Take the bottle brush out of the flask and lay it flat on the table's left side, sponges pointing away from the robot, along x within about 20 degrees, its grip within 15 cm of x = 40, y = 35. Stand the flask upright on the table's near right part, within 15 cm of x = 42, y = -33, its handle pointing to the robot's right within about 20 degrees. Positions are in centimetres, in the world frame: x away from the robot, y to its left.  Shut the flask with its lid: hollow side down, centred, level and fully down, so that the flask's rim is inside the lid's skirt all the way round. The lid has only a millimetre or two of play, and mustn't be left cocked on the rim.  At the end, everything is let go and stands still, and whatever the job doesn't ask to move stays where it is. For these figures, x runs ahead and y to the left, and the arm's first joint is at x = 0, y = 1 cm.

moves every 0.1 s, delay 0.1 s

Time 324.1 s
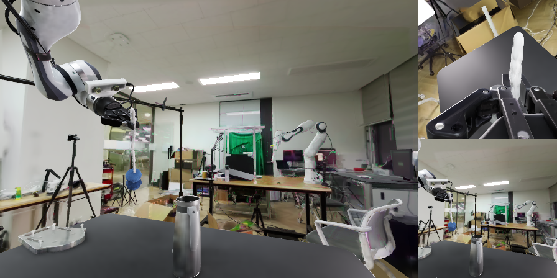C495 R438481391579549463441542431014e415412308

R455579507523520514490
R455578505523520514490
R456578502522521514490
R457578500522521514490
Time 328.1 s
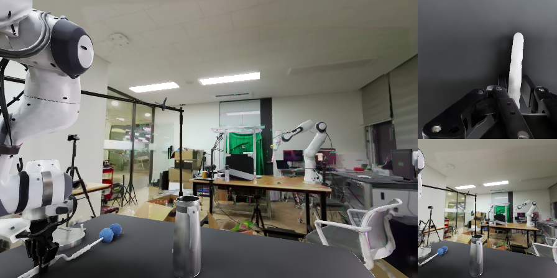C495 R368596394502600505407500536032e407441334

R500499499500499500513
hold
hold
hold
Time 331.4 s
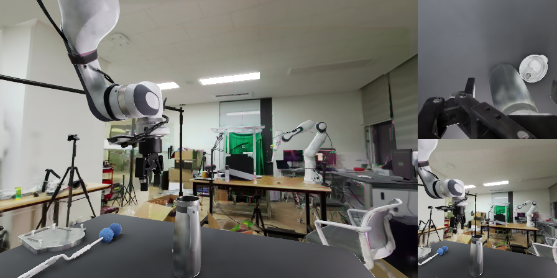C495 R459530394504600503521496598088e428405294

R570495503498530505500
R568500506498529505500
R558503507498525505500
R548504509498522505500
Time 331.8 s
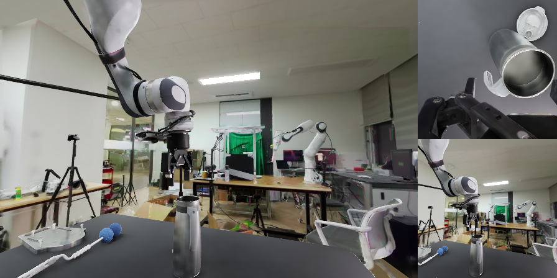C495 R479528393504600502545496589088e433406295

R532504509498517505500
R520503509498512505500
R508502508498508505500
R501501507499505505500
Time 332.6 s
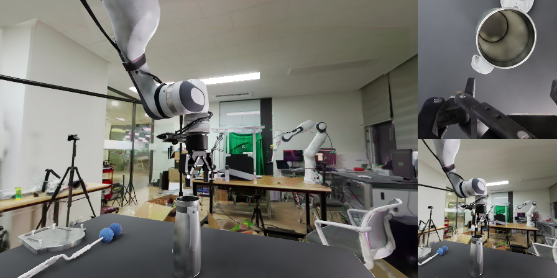C495 R492529394503600501560497580088e438410300

R497501504499502504500
R498501503
R499501502
hold
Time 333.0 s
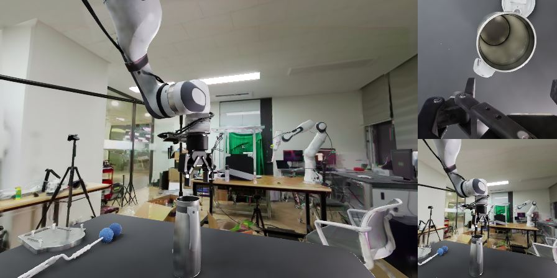C495 R491529395500600500561500579088e439410301

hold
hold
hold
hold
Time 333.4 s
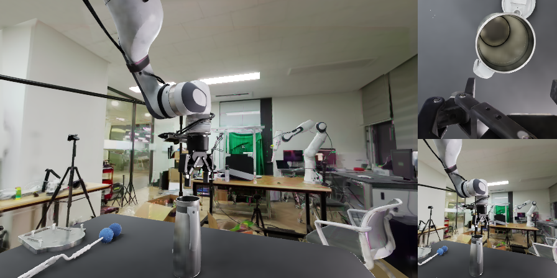C495 R491529395500600500562500579088e440411301

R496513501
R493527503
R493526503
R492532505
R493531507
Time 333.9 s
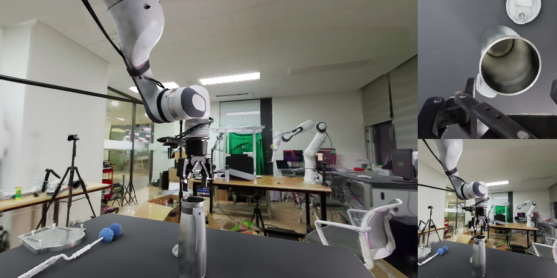C495 R489534395498600499561502579088e441412303

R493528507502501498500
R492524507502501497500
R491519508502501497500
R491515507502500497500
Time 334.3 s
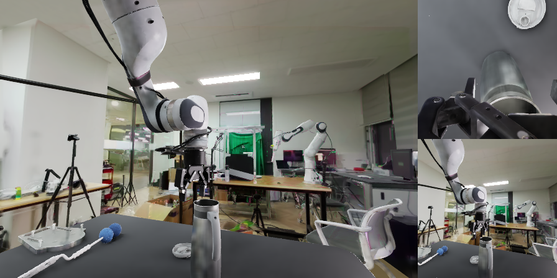C495 R487543397497600499561503579088e442415307

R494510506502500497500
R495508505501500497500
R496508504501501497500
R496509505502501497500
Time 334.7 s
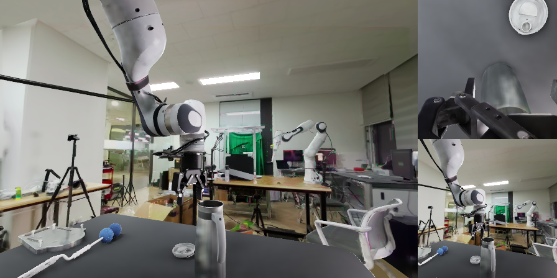C495 R485545398497600498561503579088e442416308

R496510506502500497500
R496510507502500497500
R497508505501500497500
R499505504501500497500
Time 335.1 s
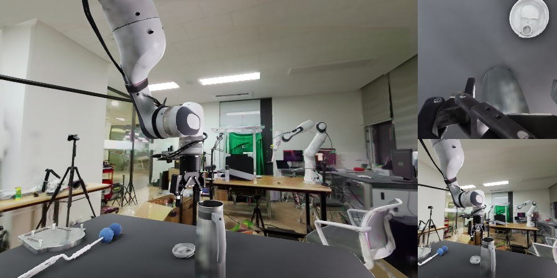C495 R483547399497600498561503579088e442417309

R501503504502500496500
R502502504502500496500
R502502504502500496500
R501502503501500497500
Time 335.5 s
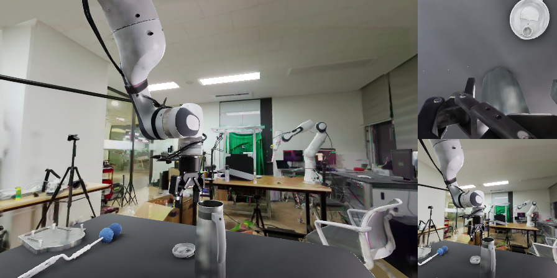C495 R483547400497600499561502579088e442417310

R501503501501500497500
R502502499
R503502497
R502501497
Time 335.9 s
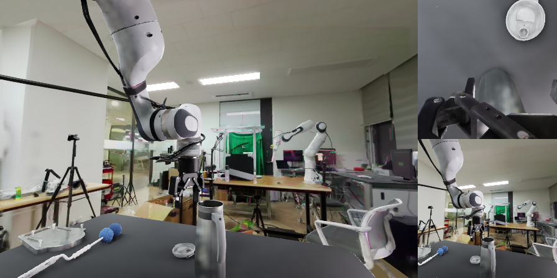C495 R483548401500600500561500579088e442417310

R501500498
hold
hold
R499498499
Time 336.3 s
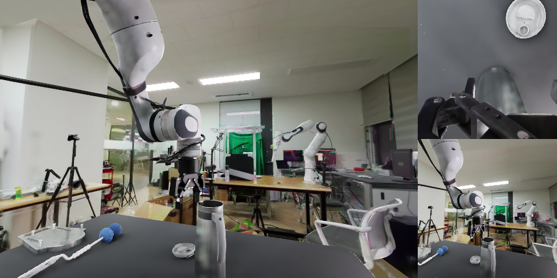C495 R483548400500600500561500579088e442417310

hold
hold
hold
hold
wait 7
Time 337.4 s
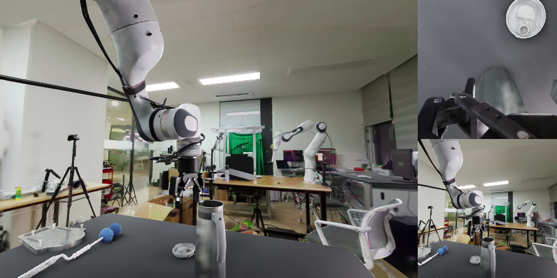C495 R483548400500600500561500579088e441416309

hold
R500493501
R500486501
R502466499
R503449497
R518449484
R534454473
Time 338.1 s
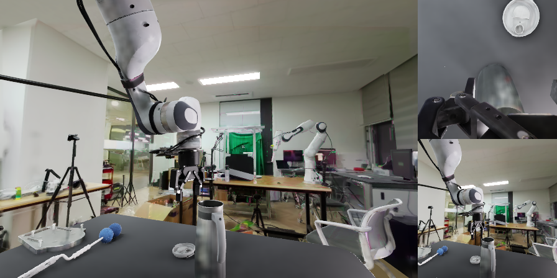C495 R484537400501600501561498579088e440413305

R550471462
R559486455498499502500
R553496457499498503500
R544500463499497503500
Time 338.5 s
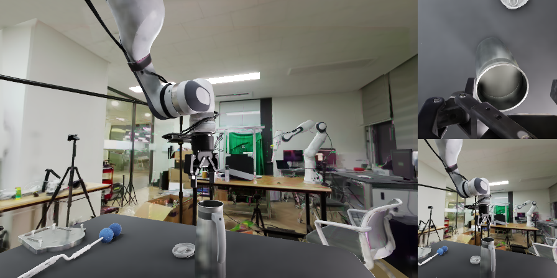C495 R502529388503600500563498577088e440410299

R527500476499497504500
R515499486500497504500
R504499494500497504500
R499499499500497504500
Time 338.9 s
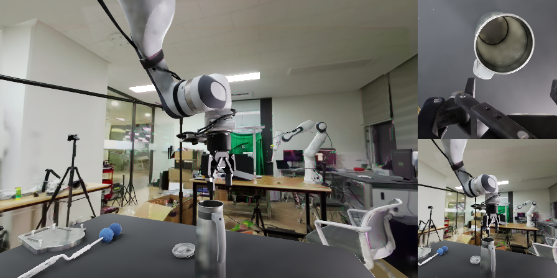C495 R510529381503600499563498577088e443410297

R497499500500497504500
R497499500500497504500
R497498500501497504500
R497498501501497504500
R499498501500498503500
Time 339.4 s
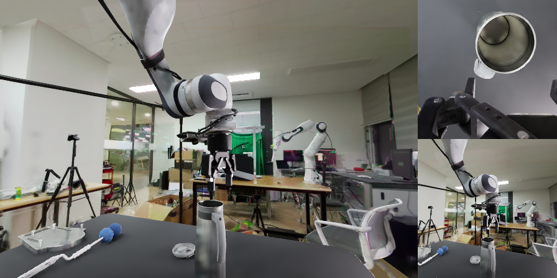C495 R510529381502600500562499578088e443410297

hold
R501499502
R501500503
R500501502
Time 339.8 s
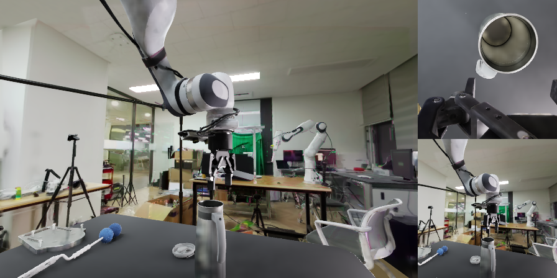C495 R509529381500600500561500579088e443410297

R500502502
R501502501
R501502501
R501502501
R501502501
R501502501
R501501501
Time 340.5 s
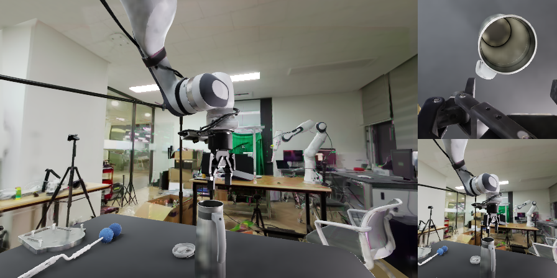C495 R509529381500600500561501579088e443410297

hold
hold
hold
hold
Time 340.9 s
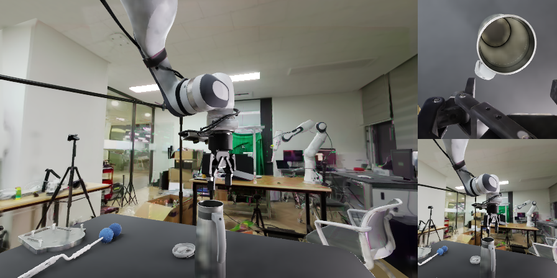C495 R509529381500600500561501579088e444410298

hold
R497514501
R494528503
R494528503
R494532505
R494531506
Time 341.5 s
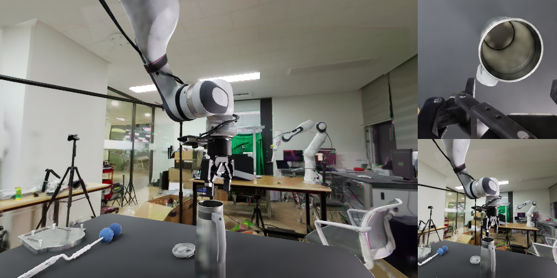C495 R508534382498600498560503580088e445412299

R494527506502501498500
R492523507502501498500
R490518507502502498500
R490514507502502497500
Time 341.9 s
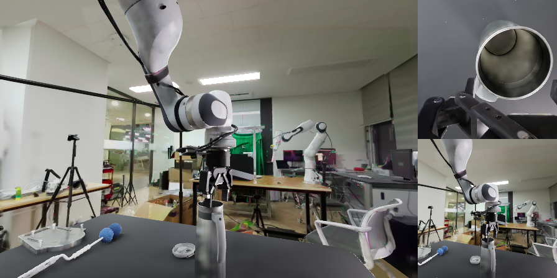C495 R507542383498600498560503580088e447414303

R492509506502502497500
R493507505502502497500
R493507504502501497500
R493508504502501497500
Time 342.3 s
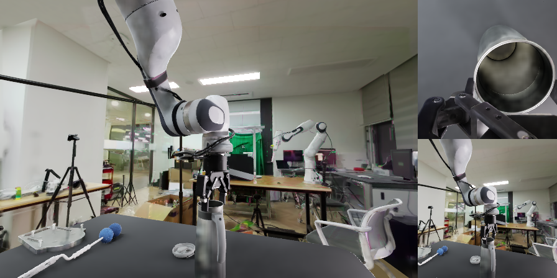C495 R505545385498600498560503580088e447415304

R493509504502501498500
R492509504502502498500
R494507503501502498500
R496505502501502497500
